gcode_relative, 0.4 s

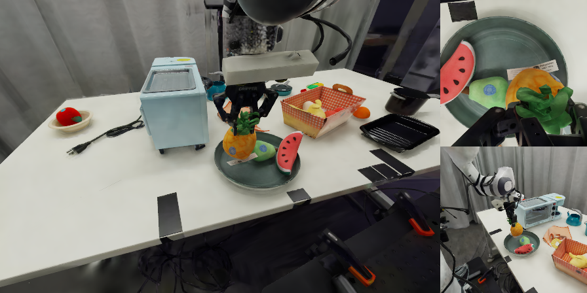R 442 202 157, 2 -2 -100, 24 97 -1, 38. Camera 133 389 387, 73 -30 -62, -40 -92 -3

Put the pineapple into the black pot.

G91 G1 X0.9 Y-61.3 Z26.6 A0.1 B0.7 C2.1 S0.0
